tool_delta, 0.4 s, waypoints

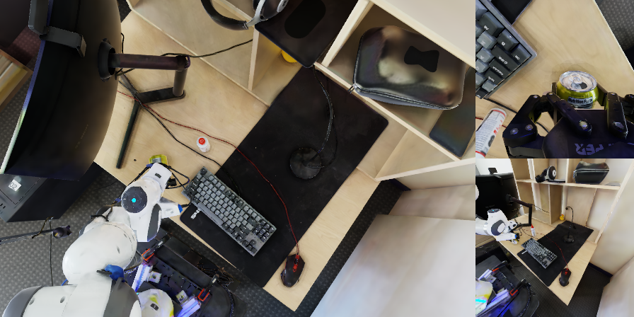R -282 1191 86, -2 98 20, -98 2 -19, 65. Camera 1226, 0 99 15, 100 0 0

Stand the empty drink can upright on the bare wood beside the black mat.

R479499396501497500499
